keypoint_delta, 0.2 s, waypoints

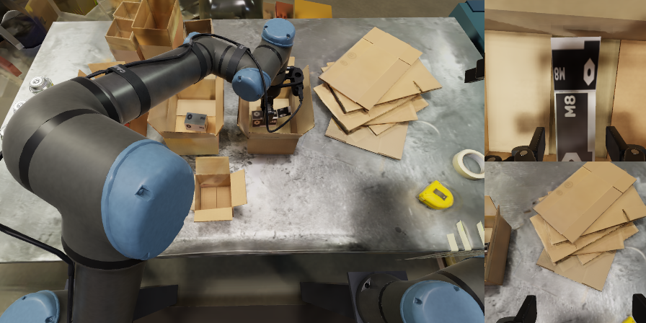R 436 324 316, -1 86 51, 100 0 1, 87. L 80 689 505, 0 100 0, 6 0 -100, 60. Camera 749, 0 90 43, 100 -1 0

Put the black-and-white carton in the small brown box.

L500506500500499505500499496
